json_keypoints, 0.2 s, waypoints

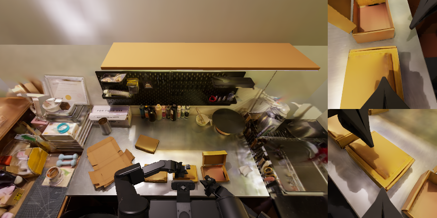R 253 -185 113, 60 56 -57, 69 -73 1, 0. L 313 -89 105, -2 -73 -69, -100 6 -3, 0. Camera -92 77 1235, 68 0 -73, 0 -100 0
{"right": {"points": [180.2, -252.3, 181.0, 245.7, -177.8, 112.7, 259.4, -192.4, 112.9]}, "left": {"points": [315.7, -1.3, 187.0, 302.8, -88.0, 104.4, 322.7, -89.3, 105.1]}}

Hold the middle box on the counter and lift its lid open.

{"right": {"points": [172.5, -189.2, 168.9, 238.3, -112.7, 103.2, 252.0, -127.2, 103.1]}, "left": {"points": [365.7, 32.4, 187.0, 352.9, -51.8, 101.8, 372.9, -52.9, 102.3]}}
